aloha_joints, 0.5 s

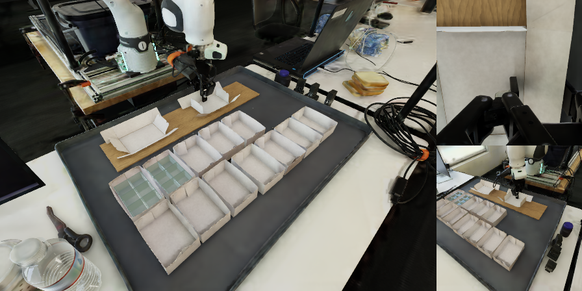R joints 11 11 -1 -160 5 168 -83, 344 63 10, -7 0 -100, -100 2 7, 44. Camera 919 -362 469, -52 47 -72, 66 75 1
[0.190, 0.190, -0.010, -2.794, 0.081, 2.935, -1.444, 0.49]

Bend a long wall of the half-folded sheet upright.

[0.179, 0.158, -0.014, -2.708, 0.082, 2.739, -1.466, 0.08]
